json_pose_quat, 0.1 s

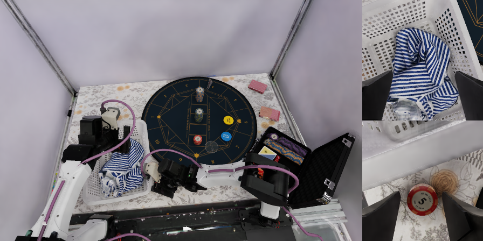R 163 90 23, 18 64 -75, 96 -27 -1, 59. L 306 245 185, 67 -22 -71, -28 -96 3, 88. Camera -101 15 930, 54 -3 -84, -9 -100 -2
{"right": {"position": [0.163, 0.090, 0.023], "rotation": [0.217, -0.745, -0.564, -0.282], "gripper": 0.059}, "left": {"position": [0.306, 0.245, 0.185], "rotation": [0.069, 0.917, -0.125, 0.374], "gripper": 0.088}}

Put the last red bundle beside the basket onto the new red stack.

{"right": {"position": [0.163, 0.091, 0.025], "rotation": [0.220, -0.744, -0.563, -0.284], "gripper": 0.026}, "left": {"rotation": [0.069, 0.916, -0.124, 0.374]}}
